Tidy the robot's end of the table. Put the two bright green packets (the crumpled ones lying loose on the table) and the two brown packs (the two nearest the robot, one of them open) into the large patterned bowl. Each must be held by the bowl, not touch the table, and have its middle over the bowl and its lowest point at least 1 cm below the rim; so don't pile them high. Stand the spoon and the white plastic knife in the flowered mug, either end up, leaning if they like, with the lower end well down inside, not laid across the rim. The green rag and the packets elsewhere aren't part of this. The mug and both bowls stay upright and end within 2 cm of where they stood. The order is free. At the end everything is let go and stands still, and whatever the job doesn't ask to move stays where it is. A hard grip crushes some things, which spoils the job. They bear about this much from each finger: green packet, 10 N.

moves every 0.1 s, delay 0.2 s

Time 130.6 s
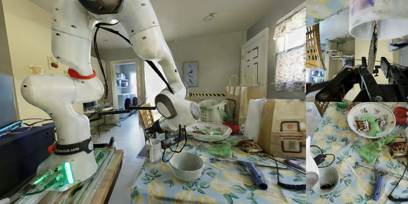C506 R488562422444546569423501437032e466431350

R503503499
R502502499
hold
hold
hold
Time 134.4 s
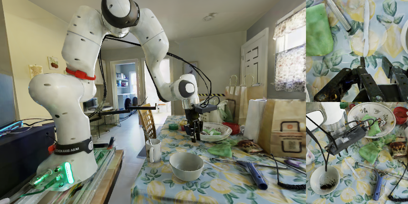C506 R555573406509599487419500442037e471432372

R504514498
R503513498
R501510499
R501508499
R500506500
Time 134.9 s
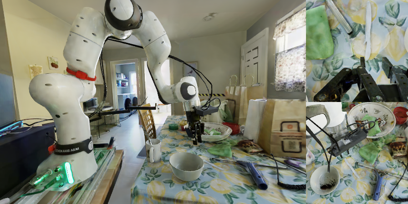C506 R556575406510599487418500442037e473434372

R500505499
R500505499
R500505499
R500503500
hold
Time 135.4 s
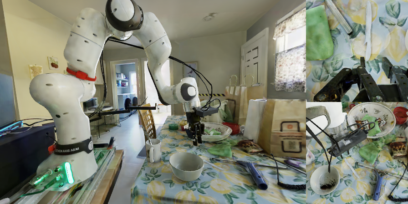C506 R556576406510599486418500442037e473434373

hold
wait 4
R500504499
R500507498
R502518497
R503527497
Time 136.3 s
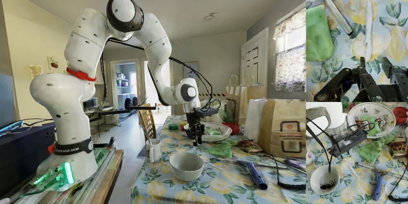C506 R556577406510599486418500442037e475435373

R503533497
R504533498
R504526499
R504521499
R504516500
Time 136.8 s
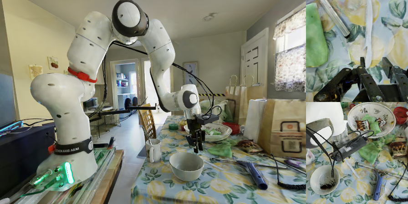C506 R556587404509599486418500442037e479440373

R504513500
R503511500
R503511500
R502510499
R502511499
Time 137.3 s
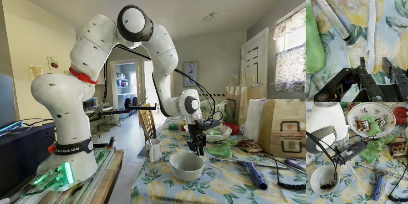C506 R557592403510599486418500442037e482443374

R502509500
R501506500
R501504501
hold
hold
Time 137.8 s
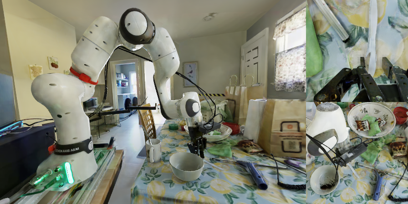C506 R558595403510599486418500442037e484445374

hold
R500501500500500500463
R500500500500500500463
R499499500500500500467
R498498500500500500477
R498498499500500500482
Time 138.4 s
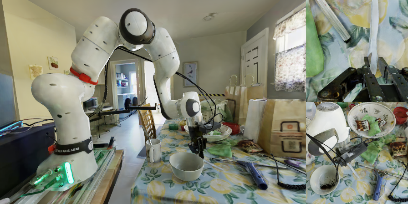C506 R558595403510598486418500442018e484445374

R498498499500500500482
R498498499500500500482
R498498499
R496494499
R495491499
R492480498
R490469497
R489459497
R487453496
R486459495
